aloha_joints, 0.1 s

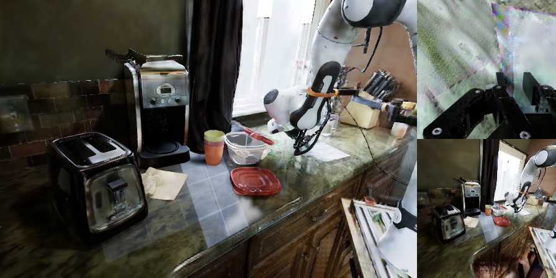R joints -23 23 -26 -128 -61 138 -47, 495 256 16, 56 -47 -68, -64 -77 1, 29. Camera -597 339 419, 88 31 -37, 34 -94 3
[-0.405, 0.403, -0.452, -2.238, -1.057, 2.416, -0.815, 0.33]

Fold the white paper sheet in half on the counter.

[-0.406, 0.412, -0.453, -2.233, -1.062, 2.419, -0.804, 0.34]
